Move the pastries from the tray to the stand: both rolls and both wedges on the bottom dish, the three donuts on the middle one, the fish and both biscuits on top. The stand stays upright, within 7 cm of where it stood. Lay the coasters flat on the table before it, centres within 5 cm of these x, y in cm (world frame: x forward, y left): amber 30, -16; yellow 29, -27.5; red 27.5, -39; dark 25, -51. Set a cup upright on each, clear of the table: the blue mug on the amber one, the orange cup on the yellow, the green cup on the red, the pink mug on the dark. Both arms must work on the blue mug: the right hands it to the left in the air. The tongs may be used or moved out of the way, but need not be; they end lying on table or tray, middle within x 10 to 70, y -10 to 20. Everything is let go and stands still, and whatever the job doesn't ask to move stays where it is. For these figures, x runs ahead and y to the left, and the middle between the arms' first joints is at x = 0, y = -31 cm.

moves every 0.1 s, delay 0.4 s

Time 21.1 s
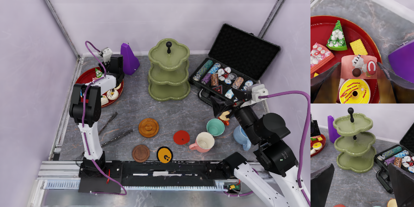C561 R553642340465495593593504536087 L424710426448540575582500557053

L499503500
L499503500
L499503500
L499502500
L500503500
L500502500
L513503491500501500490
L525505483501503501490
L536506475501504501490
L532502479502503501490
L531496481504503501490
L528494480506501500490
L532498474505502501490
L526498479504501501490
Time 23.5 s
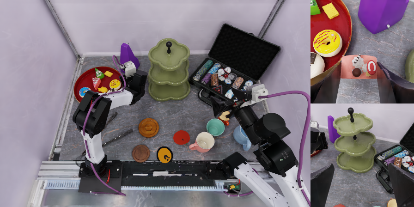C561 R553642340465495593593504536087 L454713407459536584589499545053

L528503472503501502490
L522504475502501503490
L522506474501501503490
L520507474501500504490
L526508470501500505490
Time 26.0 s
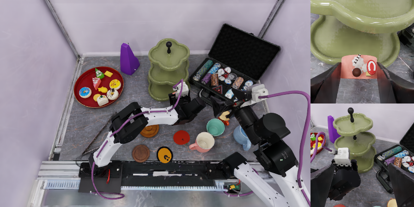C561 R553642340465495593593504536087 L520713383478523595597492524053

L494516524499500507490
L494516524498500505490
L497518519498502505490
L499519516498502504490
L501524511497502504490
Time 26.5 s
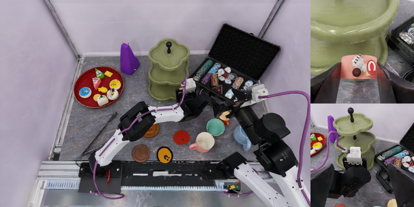C561 R553642340465495593593504536087 L526714392478520596597495523053

L500526509497502504490
L500526507497502504490
L500525505498502504490
L500526503498501504490
L499528502498501504490
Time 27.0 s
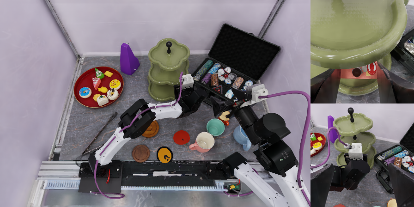C561 R553642340465495593593504536087 L525715397478519596597495523053

L498530501497501505490
L498527501497501505490
L497524500497501505490
L497522500497501505490
L497522500497501505490
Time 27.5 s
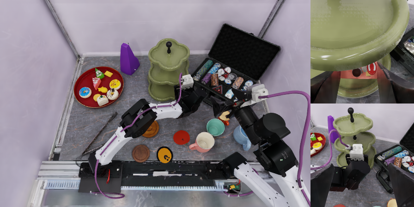C561 R553642340465495593593504536087 L526718398479519596597494523053

L496522500496501506490
L496522500496501506490
L496521500497501506490
L496515500497501504490
L497507500498500503490
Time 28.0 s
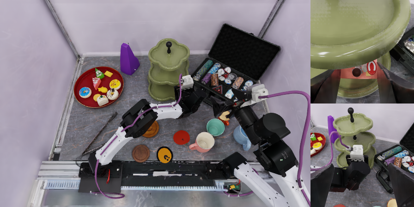C561 R553642340465495593593504536087 L526719398479519596597494523053

hold
hold
hold
hold
hold
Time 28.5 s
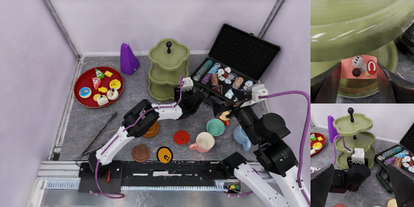C561 R553642340465495593593504536087 L525724399479520596598499522053

L501498500
L501497500
L502497500
L502497501
L502497501
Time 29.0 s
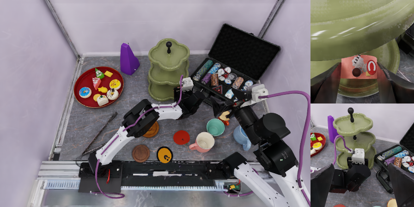C561 R553642340465495593593504536087 L525725398479521595598501522053

L502496501501500498517
L501497500501500498517
L501498500501500499514
hold
hold
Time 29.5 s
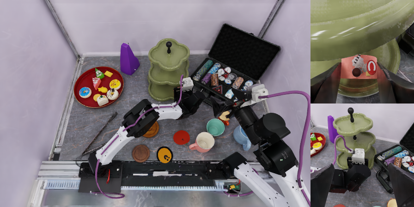C561 R553642340465495593593504536087 L525724398479521595598501522054

hold
hold
L503492487
L505485474
L505479464
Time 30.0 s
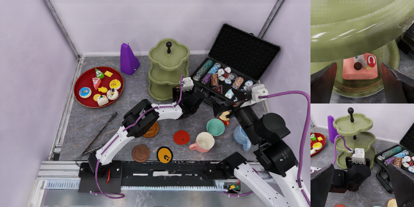C561 R553642340465495593593504536087 L525724399479521595598500522068

L494475462499503501500
L483471466499506501500
L464474479499508501500
L459476490500511499500
L458481497500514498500
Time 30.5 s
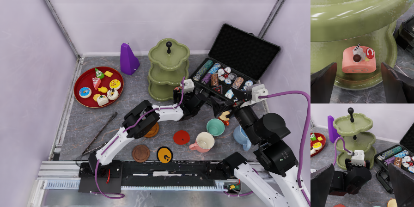C561 R553642340465495593593504536087 L527724394479521595598500521068

L471484502500512498500
L475483503500514497500
L476483502500516497500
L466487498499518499500
L474486501500515499500
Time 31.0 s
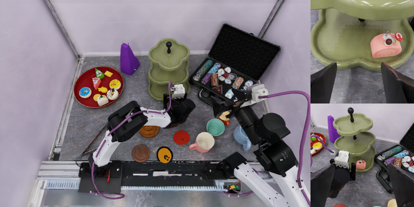C561 R553642340465495593593504536087 L512720385487524596599504512068

L476484502501516498500
L476485500501518498500
L466489496499520500500
L474488498500516499500
L477485499501517499495
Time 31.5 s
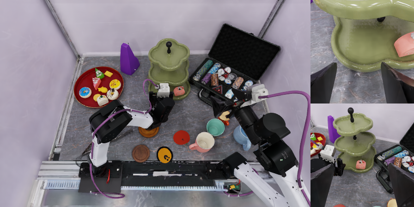C561 R553642340465495593593504536087 L497717386500526597600503499068

L478488497501519499495
L469493493499521501500
L474492496500517500500
L477489496501518499500
L479492493501521500500
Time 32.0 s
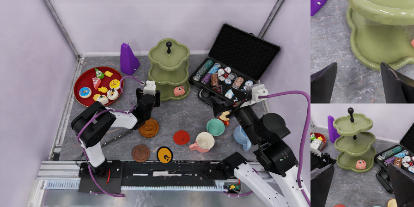C561 R553642340465495593593504536087 L484715385513529595599503486066

L471495490499523501500
L477494492500519501500
L480494491500520501500
L481499487498522502500
L472504485496524503500
